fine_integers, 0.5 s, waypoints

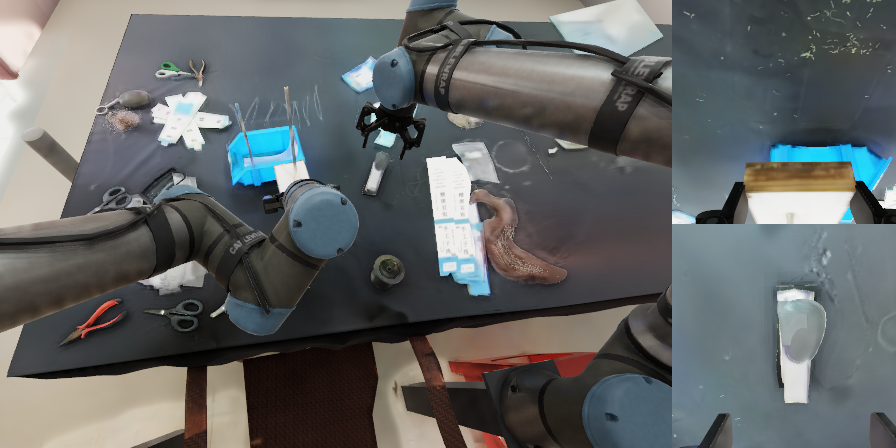R 583 -256 120, -19 10 -98, -48 -88 1, 87. L 469 -38 139, 63 6 -78, -10 99 -1, 69. Camera 124 -17 656, 45 -15 -88, -17 -98 8
58331,-25615,12011,-29828,7555,3257,8734,46921,-3828,13854,-1306,24588,390,6911

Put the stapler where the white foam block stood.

58337,-25615,12015,-29820,7553,3246,8760,50785,-12489,11948,-94,24606,-35,5825
